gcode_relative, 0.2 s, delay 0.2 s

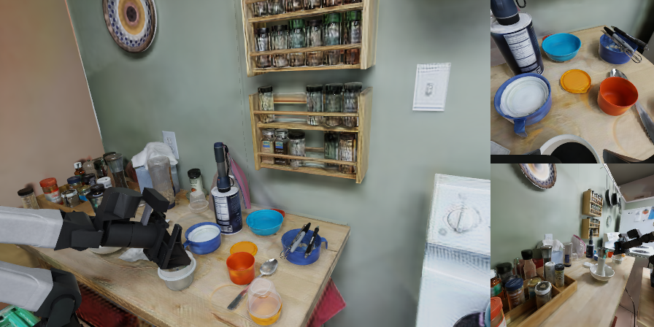R 252 -94 84, 81 -30 -50, -35 -94 -1, 74. Camera -158 -602 548, 77 53 -36, 54 -84 -9

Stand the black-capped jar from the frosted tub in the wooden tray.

G91 G1 X-0.6 Y-0.6 Z0.7 A0.0 B0.0 C0.0 S51.9
